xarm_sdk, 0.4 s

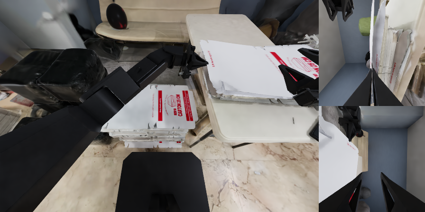R 449 -318 245, 92 40 0, 0 1 100, 43. L 597 -174 122, -12 -99 -9, -1 10 -100, 1. Base. Camera 217 26 409, 50 0 -87, 0 -100 1
right.set_servo_cartesian([448.8, -318.3, 244.5, 90.1, 0.4, 113.8])
right.set_gripper_position(365)
left.set_servo_cartesian([596.6, -174.2, 122.4, -95.3, -1.5, 173.5])
left.set_gripper_position(13)
base.move(0.0, 0.0, 0.0)

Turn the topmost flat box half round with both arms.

right.set_servo_cartesian([451.5, -276.8, 217.4, 90.4, 0.0, 112.9])
right.set_gripper_position(368)
left.set_servo_cartesian([631.2, -200.0, 192.0, -95.0, 0.2, 174.3])
left.set_gripper_position(0)
base.move(0.0, -0.1, 0.0)
